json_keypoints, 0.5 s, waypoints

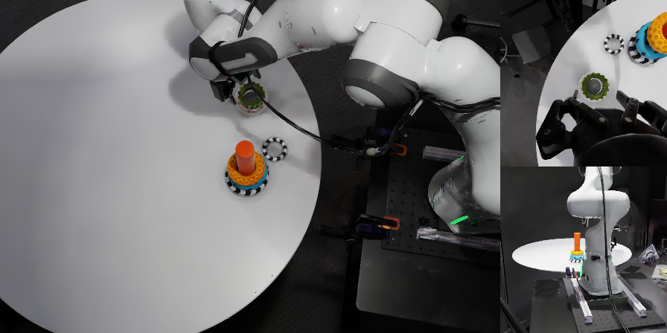R 524 -196 50, -31 20 -93, 53 85 0, 88. Camera 413 429 1489, 5 -29 -96, -99 -15 0
{"arm": {"points": [561.2, -219.4, 161.6, 495.4, -241.7, 49.7, 552.6, -149.6, 50.3]}}

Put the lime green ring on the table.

{"arm": {"points": [520.5, -192.8, 190.2, 498.2, -243.1, 70.6, 520.2, -137.0, 70.9]}}
